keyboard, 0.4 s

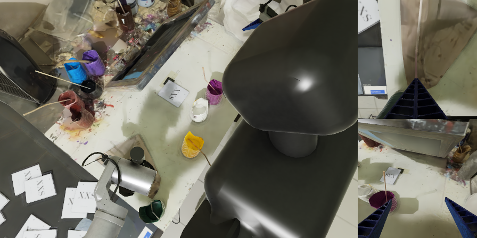R 239 718 585, -80 57 19, 24 1 97, 103. L -153 877 91, -14 99 9, 55 0 84, 2. Camera 958, 0 94 35, 100 0 0

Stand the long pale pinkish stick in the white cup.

L> r1 x2
